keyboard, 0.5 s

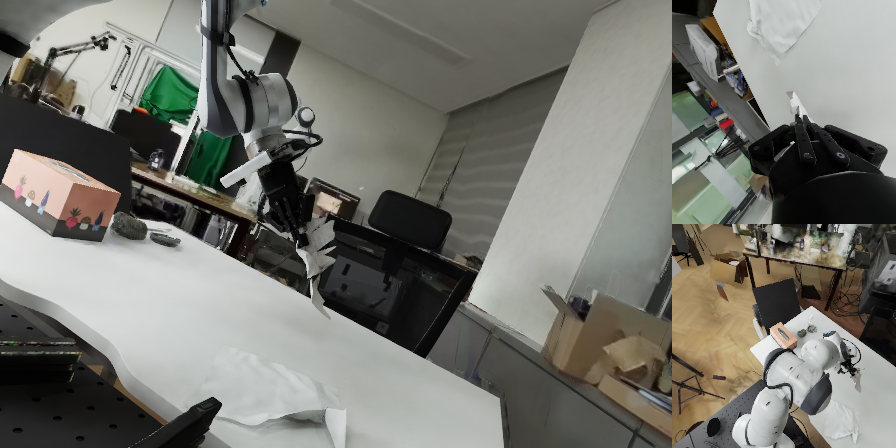R -40 88 867, 68 72 -12, -56 62 55, 8. Camera 281, 1 3 100, 92 -39 0

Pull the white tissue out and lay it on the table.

> d21 f72 s3 i1 e1 l1 x8
